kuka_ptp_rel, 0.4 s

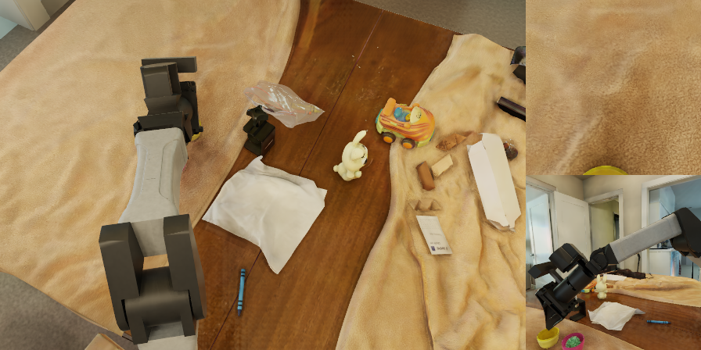R joints 41 136 113 -18 5 4, 476 391 65, 63 42 -65, 56 -83 1, 16. Camera 142 -6 752, 40 25 -88, 53 -85 0

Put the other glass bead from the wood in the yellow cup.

PTP_REL {A1 0.05, A2 0.66, A3 -1.59, A4 2.17, A5 0.33, A6 -0.09}
GRIP(12.3)
